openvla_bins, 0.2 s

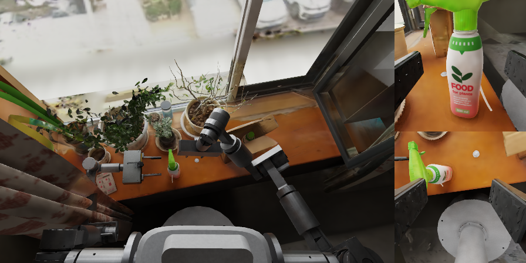R -13 103 1024, -16 28 95, 99 5 15, 60. L -197 178 1194, 99 -2 14, 7 91 -41, 79. Camera 1309, 1 -42 -91

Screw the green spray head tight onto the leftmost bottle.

126 130 129 128 128 127 162 129 129 128 128 128 128 216
